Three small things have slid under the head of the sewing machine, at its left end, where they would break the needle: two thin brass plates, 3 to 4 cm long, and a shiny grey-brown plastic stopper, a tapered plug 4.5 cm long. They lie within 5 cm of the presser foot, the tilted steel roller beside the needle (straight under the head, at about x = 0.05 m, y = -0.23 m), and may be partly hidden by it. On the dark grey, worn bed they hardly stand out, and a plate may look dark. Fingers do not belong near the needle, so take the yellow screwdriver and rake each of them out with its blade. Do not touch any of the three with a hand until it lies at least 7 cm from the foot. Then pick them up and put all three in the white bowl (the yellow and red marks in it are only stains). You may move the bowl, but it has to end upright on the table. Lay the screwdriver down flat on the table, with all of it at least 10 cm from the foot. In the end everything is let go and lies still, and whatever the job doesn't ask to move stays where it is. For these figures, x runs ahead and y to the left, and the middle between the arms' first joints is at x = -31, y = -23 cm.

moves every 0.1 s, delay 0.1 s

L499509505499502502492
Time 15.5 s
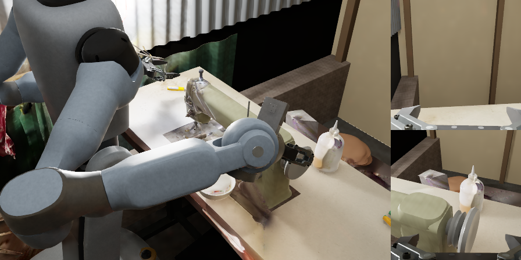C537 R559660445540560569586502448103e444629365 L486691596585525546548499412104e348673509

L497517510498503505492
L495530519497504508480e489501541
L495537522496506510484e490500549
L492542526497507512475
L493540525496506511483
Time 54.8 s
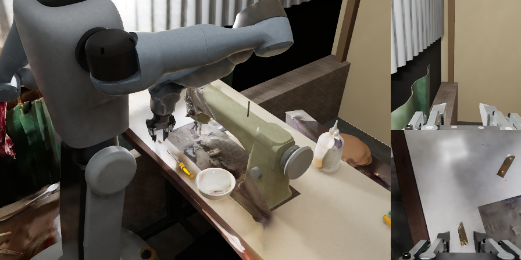C537 R474726533489594532593498537028e546600475 L492693625574522564566500425042e352678544

R500505498499499500472
R500505497499500500472
R500504496499500500482
R498504495499500501493
R498504495499500501493
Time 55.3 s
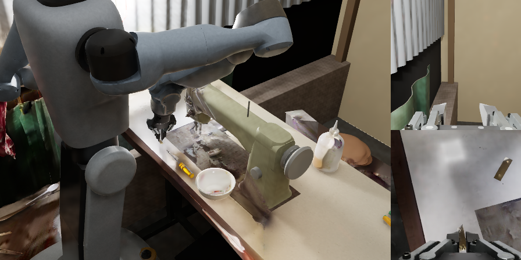C537 R474726535489594533593497537008e546600475 L492693625574522564566500425042e352678544

R498504495498499500493
R499504495
R499504495
R499504495
R499504495
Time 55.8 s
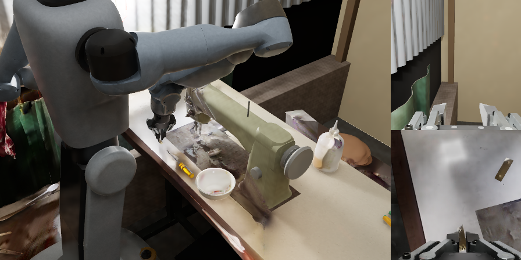C537 R474726535489594533593497537008e546598473 L492693625574522564566500425042e352678544

R499504495
R499504495
R499504495
R499504495
R499494490
R500484485
R506474477
R512470470498500500493
R522473458495500499493
R529476453494500498493e495451454
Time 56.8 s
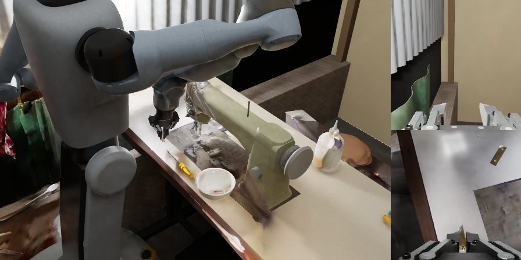C537 R479715522490595528593499537008e547587460 L492693625574522564566500425042e352678544

R534481450494500498493e489450451
R537484451494500498493
R540490451495501498493
R541493453496500498493e477464452
R542497453495501498493e475464464
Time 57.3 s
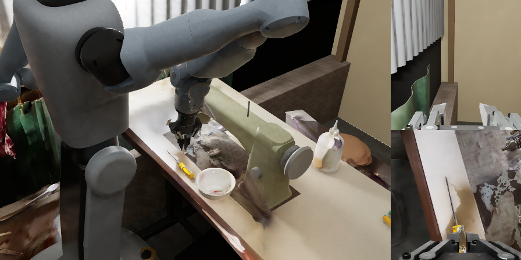C537 R497709499492598520593500537008e542570436 L492693625574522564566500425042e352678544

R547498454496501498493
R545500457496501498493
R543501459496502498493e480479483
R533500470497501498493e485483493
R527500476498501498493
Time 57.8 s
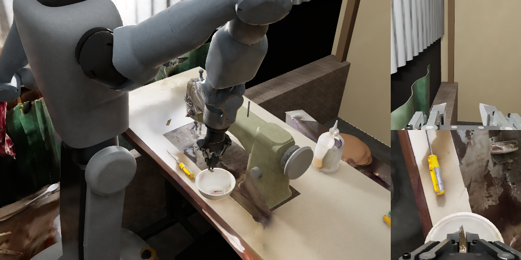C537 R519708477495599512593500537008e531557421 L492693625574522564566500425042e352678544

R513500488
R506500495
hold
hold
R500510500
R501521501
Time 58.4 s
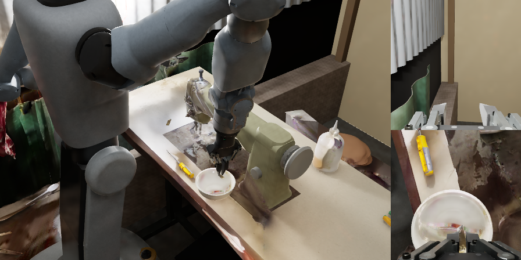C537 R522710474496599512593499536008e531557420 L492693625574522564566500425042e352678544

R500524501
R500522500
R500520500
R500518500
R500510501500500500514
